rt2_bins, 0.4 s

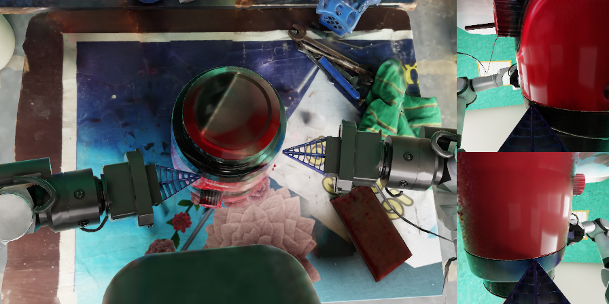R 299 -194 186, 22 95 -21, -97 22 1, 0. L 270 -33 187, 12 -96 -25, 99 12 0, 0. Camera 148 -13 977, 20 -10 -98, -10 -99 8

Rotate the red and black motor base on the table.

0 125 127 127 127 127 130 255 121 128 126 129 130 124 255
